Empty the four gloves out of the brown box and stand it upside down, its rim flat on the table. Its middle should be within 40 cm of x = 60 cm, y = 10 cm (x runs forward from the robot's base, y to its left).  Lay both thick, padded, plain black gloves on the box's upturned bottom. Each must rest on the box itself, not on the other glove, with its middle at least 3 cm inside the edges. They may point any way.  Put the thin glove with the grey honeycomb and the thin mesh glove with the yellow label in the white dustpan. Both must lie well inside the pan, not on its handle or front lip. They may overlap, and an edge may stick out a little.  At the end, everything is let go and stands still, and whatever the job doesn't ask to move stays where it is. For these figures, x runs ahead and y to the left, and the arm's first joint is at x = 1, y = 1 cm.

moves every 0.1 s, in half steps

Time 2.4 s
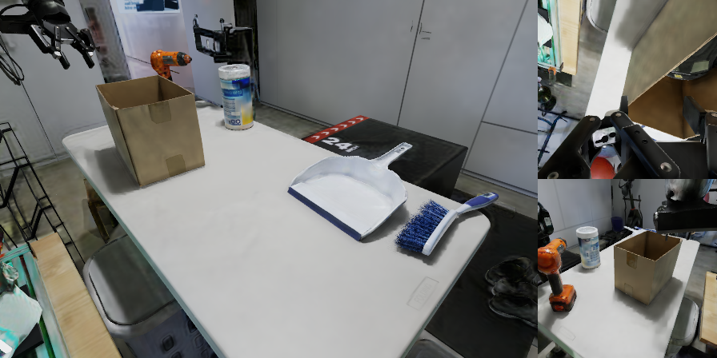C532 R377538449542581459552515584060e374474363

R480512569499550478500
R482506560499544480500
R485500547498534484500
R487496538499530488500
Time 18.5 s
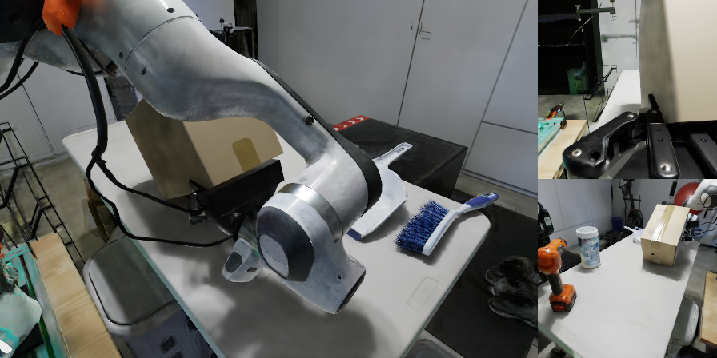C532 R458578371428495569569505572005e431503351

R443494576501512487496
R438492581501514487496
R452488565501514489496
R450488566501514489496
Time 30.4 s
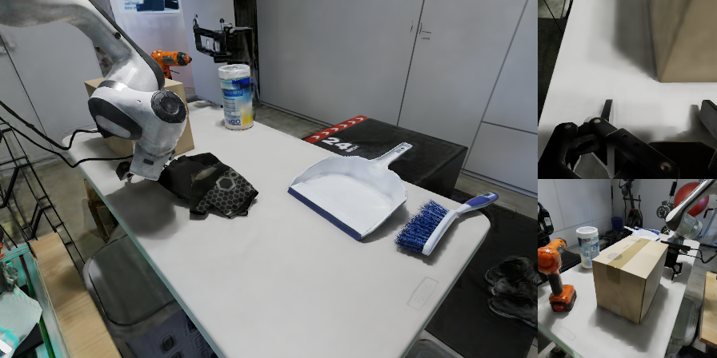C532 R406607429450571550571500571089e381469347

R506488484495508495500
R503490489495508497500
R502492491497508497500
R500492492497508497500
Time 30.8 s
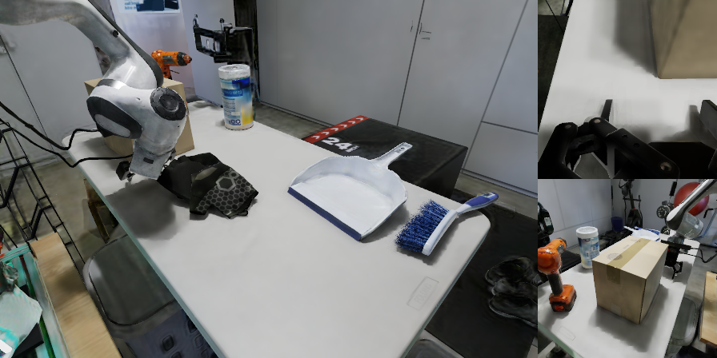C532 R407606428451572549571500570089e380469346

R500492494498508499500
R499492494498508499500
R497490497498506499500
R497492497
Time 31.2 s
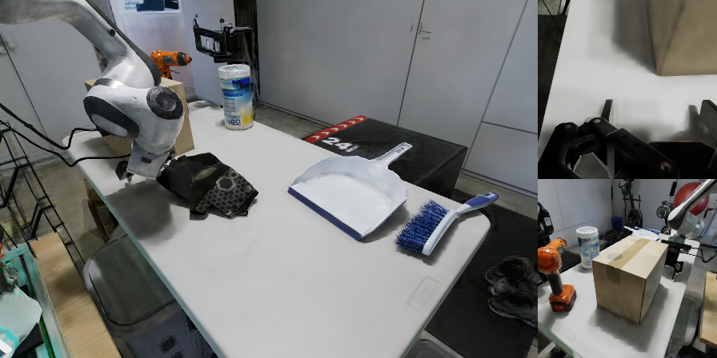C532 R407606428453573550573500568089e380469344

R496494499
R496498501
R497502503
R499506502
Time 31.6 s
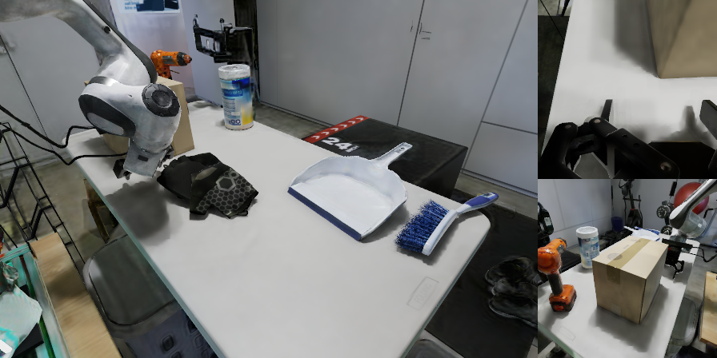C532 R406605427454573550574500568089e379468342

R500506502
R502506501
R502506501
R502506501
R502506501
R502504501
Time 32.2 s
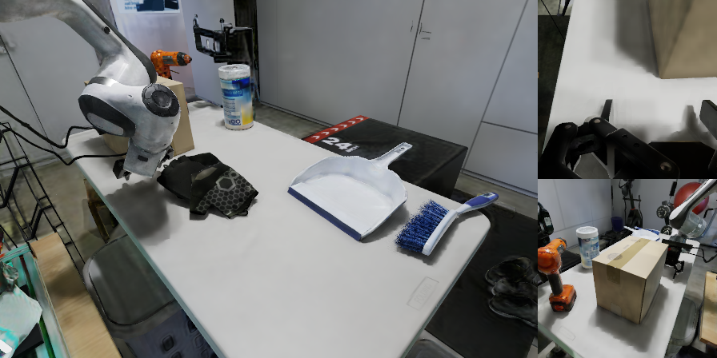C532 R406605427453573550573500568089e379468342

R502504501
R503502503
R503500503
R503498505
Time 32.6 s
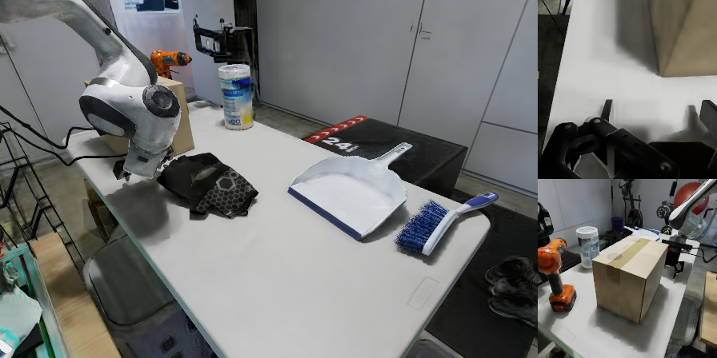C532 R406605427453573550573501568089e379468343

R503498503
hold
hold
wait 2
R511470487492498492500
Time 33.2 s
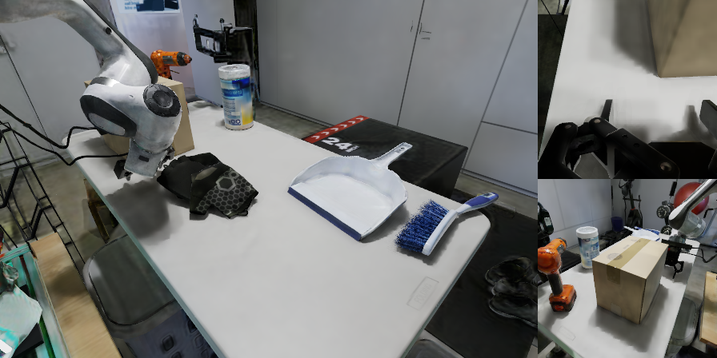C532 R407605427454574549573501568089e379468342

R523442476484496483500
R544414462475496473500
R557390455471498468500
R568398452476500469500
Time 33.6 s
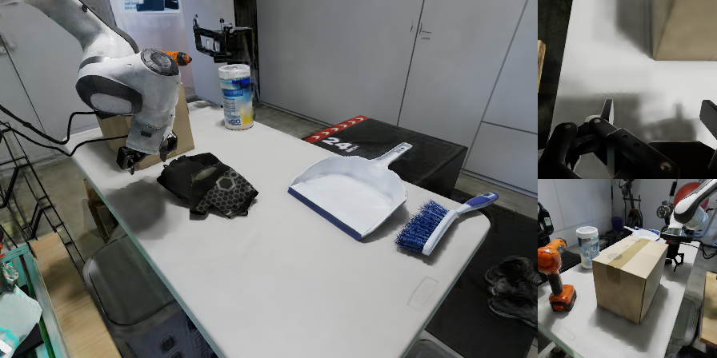C532 R414597423462586535569501572089e376467334

R574416449481502474500
R575440446483502480500
R549466457487502489500
R551482458485500491500
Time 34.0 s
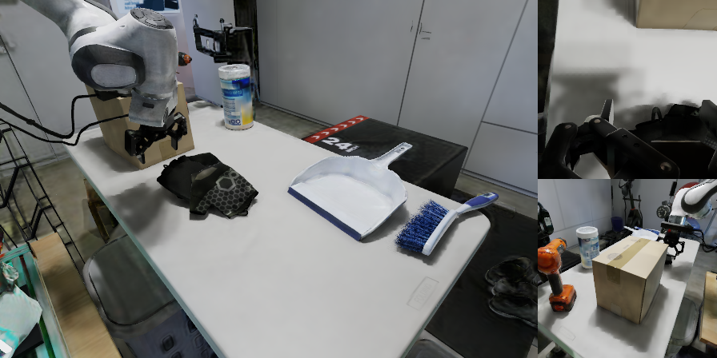C532 R426588417474592529570497572089e372467326

R558492461484498492500
R571494455481498490500
R557496465484498494500
R563498464484498494500
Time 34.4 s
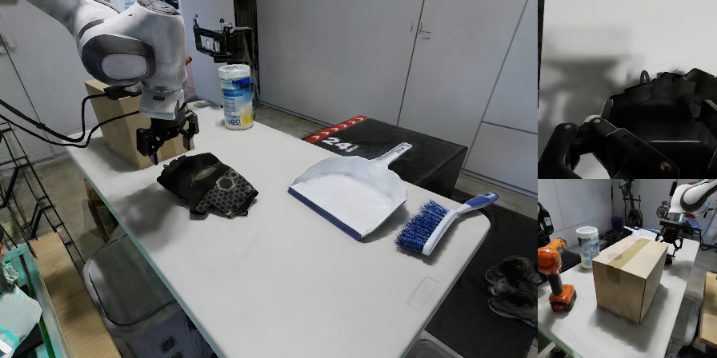C532 R436587413481595523568496573089e372466327

R569500462482498492500
R580502457479498491500
R562502466484500494500
R566502465484500494500
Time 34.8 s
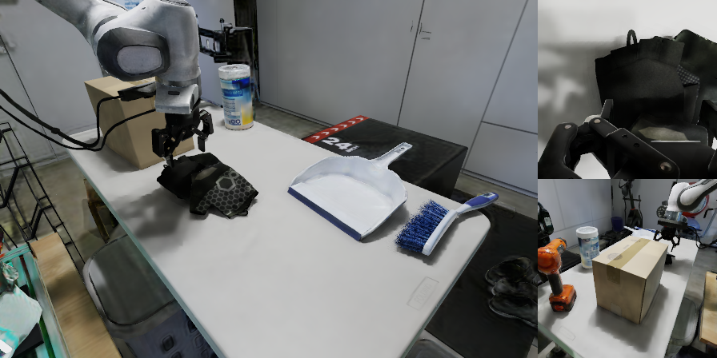C532 R447587409488598516567496574089e374467330

R569502462482498494500
R574500459482498492500
R574500459482498492500
R568500460484500494500
